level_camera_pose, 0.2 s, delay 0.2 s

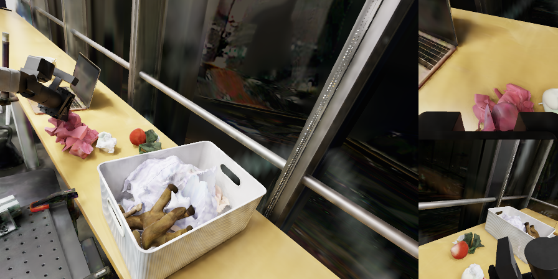R -449 452 743, 11 62 78, 95 15 -26, 18. Camera 560, 11 49 87, 97 -22 0
R388613436511562578595515474018

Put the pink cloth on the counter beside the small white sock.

R387619436510564576595515474000
